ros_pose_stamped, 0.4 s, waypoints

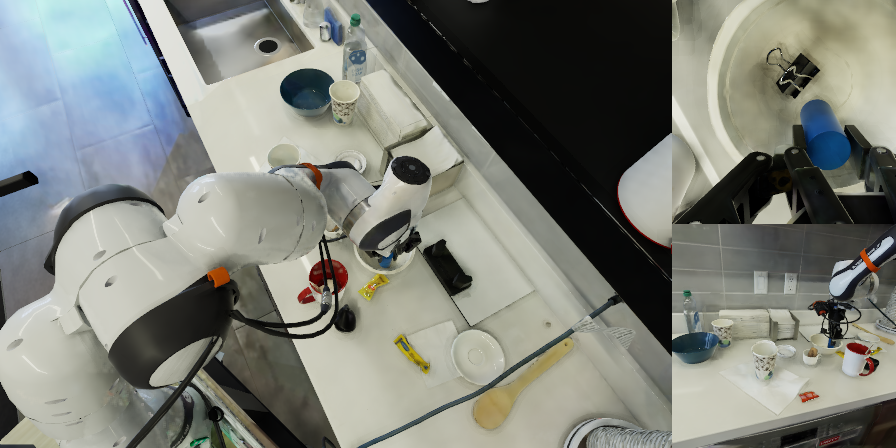R 576 -126 53, -4 -3 -100, 75 -66 -2, 30. Camera 224 -262 927, 34 29 -89, 65 -76 0
pose: {position: {x: 0.5764, y: -0.1260, z: 0.0530}, orientation: {x: 0.910, y: 0.415, z: -0.025, w: 0.003}}
gripper: {position: 0.0302}

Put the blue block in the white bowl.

pose: {position: {x: 0.5820, y: -0.1236, z: 0.0538}, orientation: {x: 0.913, y: 0.406, z: -0.023, w: 0.007}}
gripper: {position: 0.0438}
